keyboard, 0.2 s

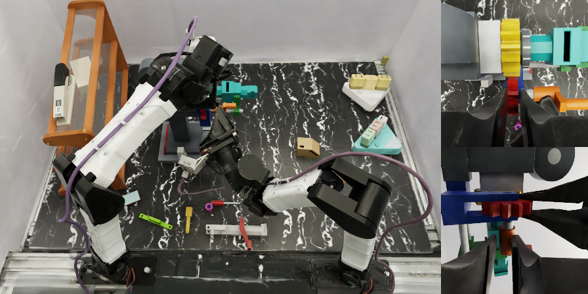R -30 671 503, -49 -23 84, 1 -97 -26, 18. L -66 635 524, 1 72 70, 100 1 -2, 12. Camera 921, -3 85 52, 100 4 0

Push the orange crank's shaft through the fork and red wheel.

R> d1 w1 x18 L> z25
